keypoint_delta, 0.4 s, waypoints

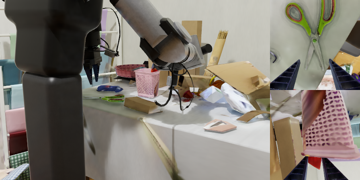R 97 219 1400, -42 40 81, -90 -9 -42, 30. L -182 266 1337, 11 99 -3, -25 0 -97, 63. Camera 350, 0 22 97, 100 0 0

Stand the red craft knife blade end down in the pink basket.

R501501500513502507485499494 L498519502501499503499499494
